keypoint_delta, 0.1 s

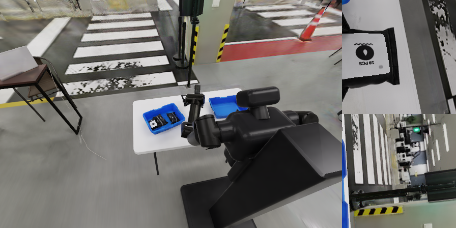R 564 862 834, -27 1 96, 96 11 27, 104. L 147 944 992, -31 69 66, 95 28 15, 66. Camera 1059, 0 75 67, 100 0 0

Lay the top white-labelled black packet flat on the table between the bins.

L530551521459493498494505479
